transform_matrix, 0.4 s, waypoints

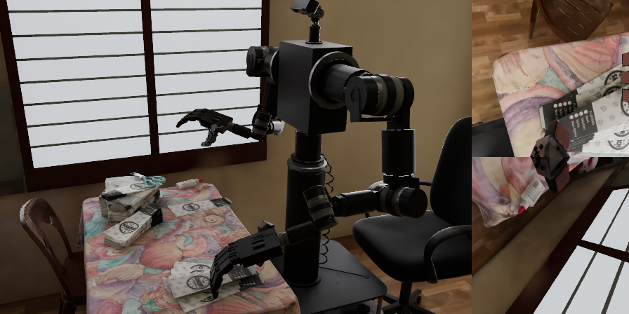R 353 -473 239, 93 1 -38, 1 -100 0, 117, tips -37 84 167, 68 210 227, 65 238 202, 65 258 170. L 449 466 73, 15 -86 -48, -71 -43 56, 117, tips -32 -92 164, 54 -217 211, 49 -243 186, 46 -261 153. Camera 947 1677 957, -32 -88 -34, -94 34 0
right matrix: 0.377 0.006 0.926 0.353 -0.002 -1.000 0.007 -0.473 0.926 -0.004 -0.377 0.239; gripper: 0.117; thumb: -0.037 0.084 0.167; index: 0.068 0.210 0.227; middle: 0.065 0.238 0.202; ring: 0.065 0.258 0.170
left matrix: 0.688 -0.710 0.150 0.449 -0.259 -0.433 -0.864 0.466 0.678 0.555 -0.481 0.073; gripper: 0.117; thumb: -0.032 -0.092 0.164; index: 0.054 -0.217 0.211; middle: 0.049 -0.243 0.186; ring: 0.046 -0.261 0.153

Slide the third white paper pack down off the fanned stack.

right thumb: -0.037 0.085 0.167; ring: 0.065 0.257 0.170
left matrix: 0.688 -0.710 0.149 0.448 -0.257 -0.432 -0.865 0.460 0.678 0.557 -0.480 0.064; thumb: -0.032 -0.092 0.163; index: 0.053 -0.217 0.211; middle: 0.048 -0.243 0.186
